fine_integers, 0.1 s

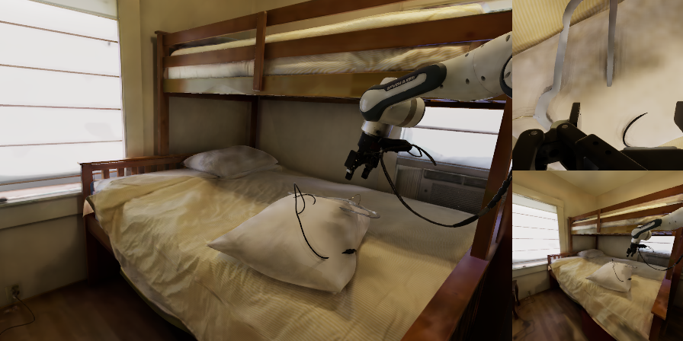R 665 -386 308, 25 1 -97, 13 99 4, 88. Camera 162 569 538, 71 -67 -21, -68 -73 6
66496,-38583,30757,1969,28807,372,8779

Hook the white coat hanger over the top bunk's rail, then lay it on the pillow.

66756,-38662,30818,1990,28787,327,8820
